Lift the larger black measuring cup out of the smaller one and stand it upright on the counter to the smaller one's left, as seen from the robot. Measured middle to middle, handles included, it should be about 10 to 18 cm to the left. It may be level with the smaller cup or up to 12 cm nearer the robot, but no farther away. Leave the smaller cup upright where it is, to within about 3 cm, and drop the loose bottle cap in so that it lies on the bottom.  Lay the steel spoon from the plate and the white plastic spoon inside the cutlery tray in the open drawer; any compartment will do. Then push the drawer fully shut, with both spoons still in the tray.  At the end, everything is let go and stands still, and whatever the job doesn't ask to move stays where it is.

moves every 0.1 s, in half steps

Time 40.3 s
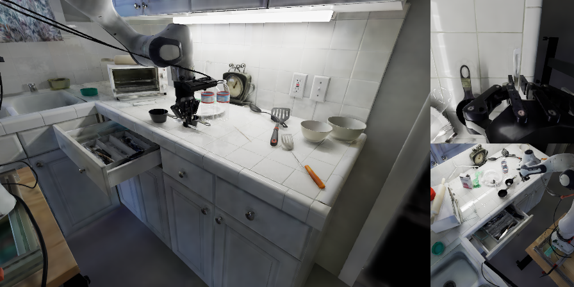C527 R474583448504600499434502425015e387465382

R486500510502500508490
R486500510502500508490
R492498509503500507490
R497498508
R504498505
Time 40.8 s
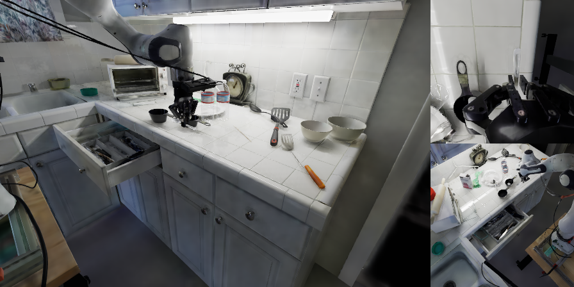C527 R471583449500600500434500425015e387465382

R506498502
R506500502
R504502501
R503504502
R502504504
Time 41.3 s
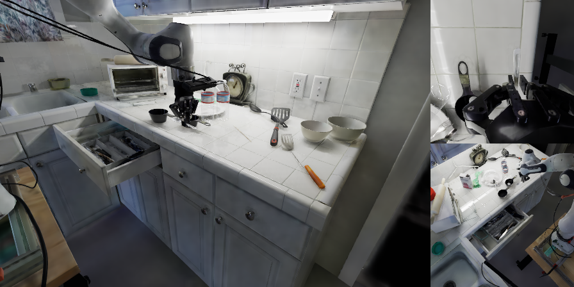C527 R472582449500600500434500425015e387465381

R501504503
hold
hold
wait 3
R486498507
R470498516
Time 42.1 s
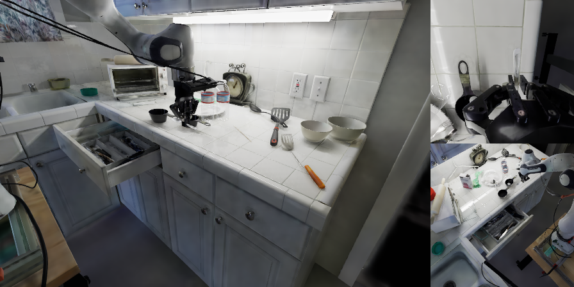C527 R472583450500600500434500425015e387466382

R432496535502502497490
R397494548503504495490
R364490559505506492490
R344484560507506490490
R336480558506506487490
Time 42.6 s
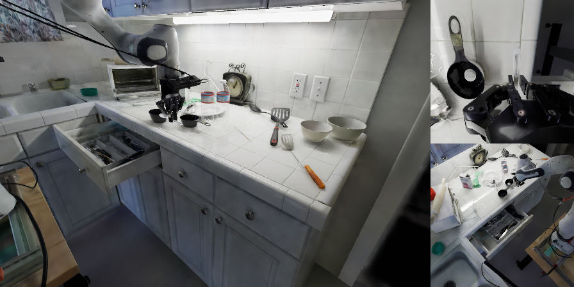C527 R453583463500600503434503424015e381462384

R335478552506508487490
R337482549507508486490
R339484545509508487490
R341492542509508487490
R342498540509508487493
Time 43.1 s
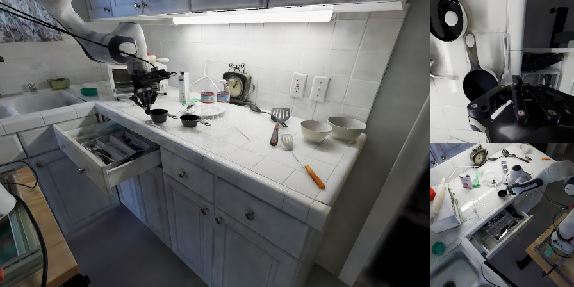C527 R426580477504600507433508426000e369457385

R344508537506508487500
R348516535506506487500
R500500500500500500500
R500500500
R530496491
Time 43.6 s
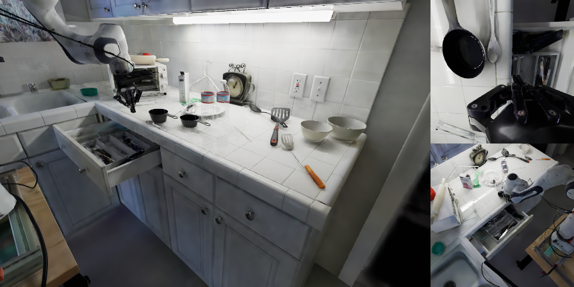C527 R407581485505599509433510427000e363455386

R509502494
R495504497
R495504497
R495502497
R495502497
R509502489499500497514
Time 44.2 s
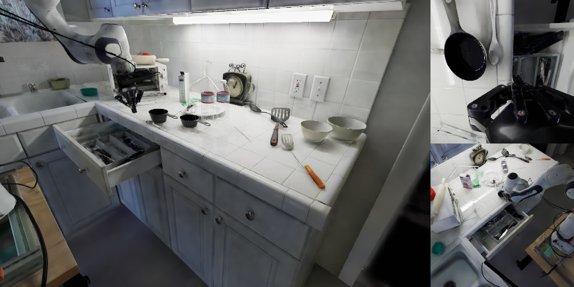C527 R408581485505599509433510427001e364455386

R528502480
R561502461499500497512
R590504446
R610508441501500496512
R622512446501502496512
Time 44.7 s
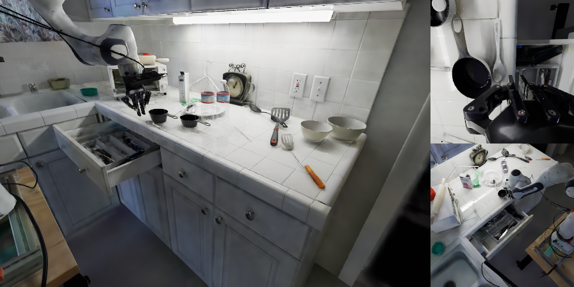C527 R420582477506600508433510427018e366456385

R616524468502500494511
R610536493
R589540510
R573542519
R550530518
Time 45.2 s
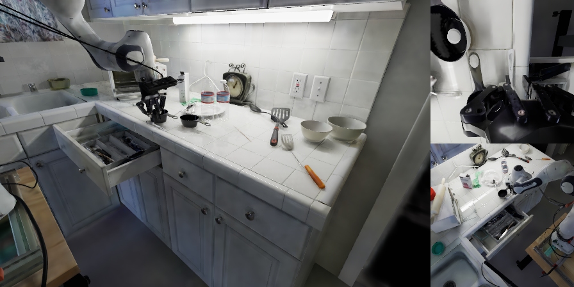C527 R435588474506600508432509427026e374459387

R536516514503498495500
R525506509502498494500
R521500504502498494500
R518498502502498494500
R516500501502498494500
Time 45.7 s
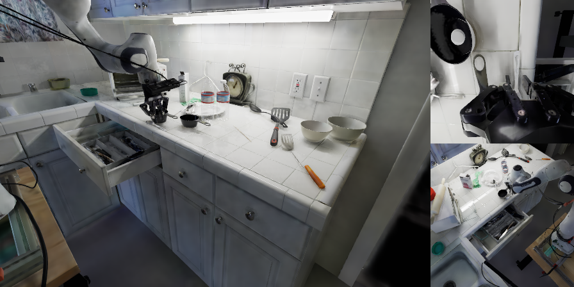C527 R438589476506599508433510427026e376461388

R514500500502500494500
R510502499
R506502499
hold
hold
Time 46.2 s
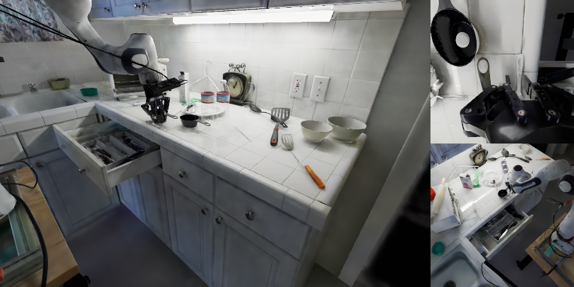C527 R439589476508599509433512427026e376462388

hold
hold
R496512495499498502500
R494522494498498503500
R493524493
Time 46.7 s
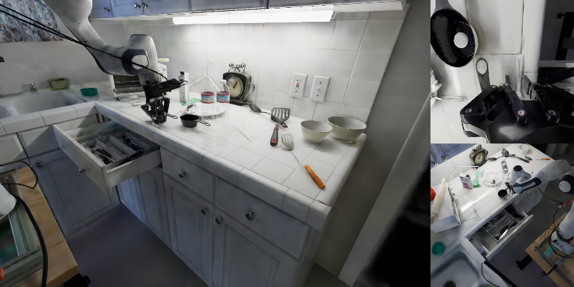C527 R439590475508599508433511427026e377462389

R495524492495496504500
R497522491496496502500
R498520492496496502500
R499516494
R499516494498496503500
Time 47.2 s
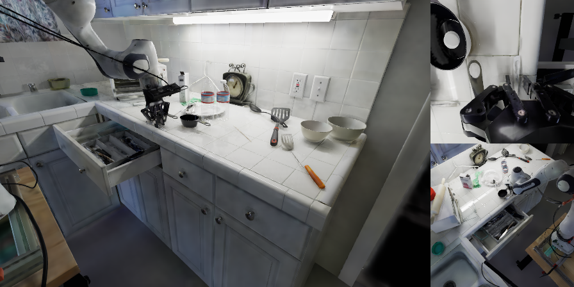C527 R438594474506600506433509426026e379463390

R497516493
R498512496
R499508497
hold
hold
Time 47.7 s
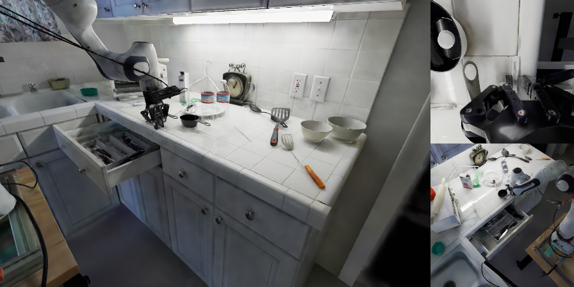C527 R438596474505600506433508426026e379464390

hold
hold
hold
hold
hold
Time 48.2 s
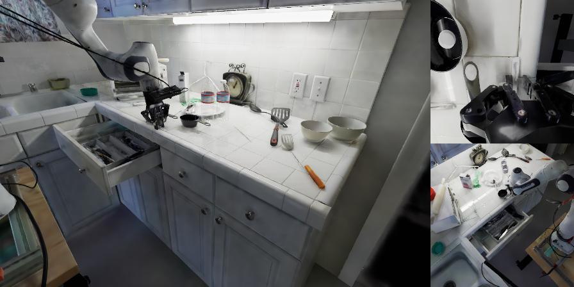C527 R438596473505600506434508425026e379464390

hold
hold
R500500500499502502474
R500500500499502502474
R500500500499502502477
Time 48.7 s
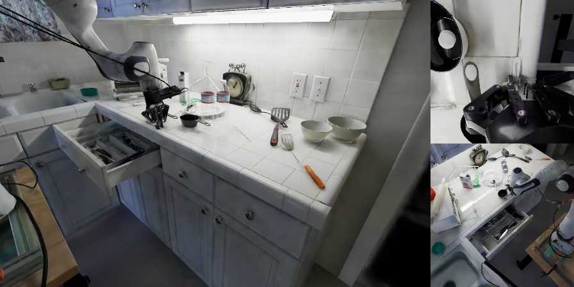C527 R438596473505600506434508425014e379464390

R499500502499502502486
R499500502499502502486
R499500502499502502486
hold
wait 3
R497488501
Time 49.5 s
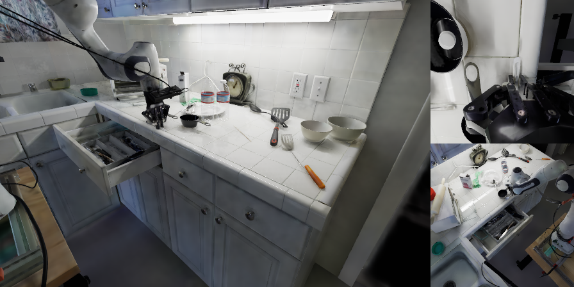C527 R438596473505600505434507425014e379464390

R497476501
R497448501
R496426499
R494416498
R492416495
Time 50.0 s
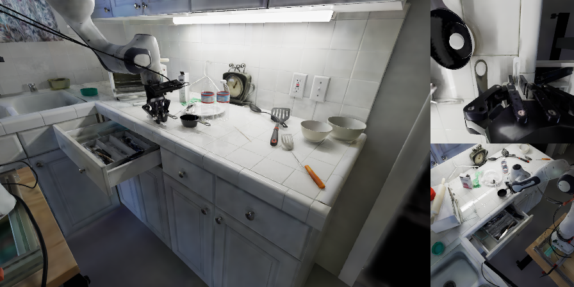C527 R439589474504600505432507427014e377462389

R491440492
R491462492
R492482490
R492490490
R492492490
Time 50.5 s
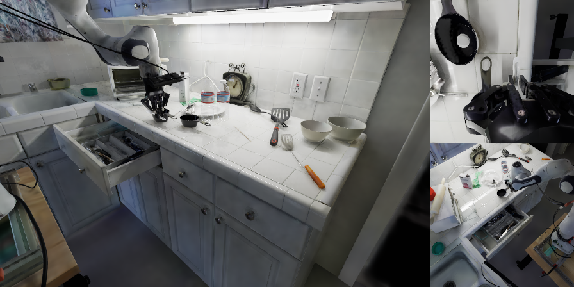C527 R439583474505600505432507427014e375460387

R491492492
R492492490
R494494491
R494496491
R494498494
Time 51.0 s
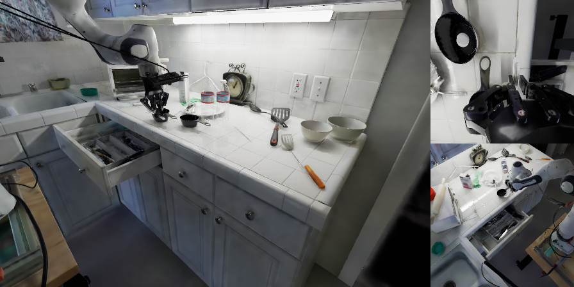C527 R438582474504600505434507425014e374460386

R495500497
R498500499
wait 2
R503502502
R502502504
R502502504
R502502504
R502502504
R502502504
R485500509
R465498513502500497490
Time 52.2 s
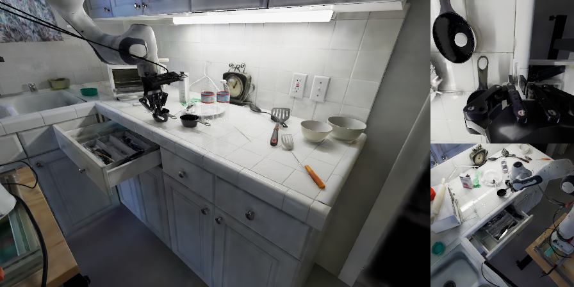C527 R437582473504600505434507425014e373459386

R420494527505502496490
R382490535506504494490
R346484538505506492490
R329482539507506490490
R324488536508508488490
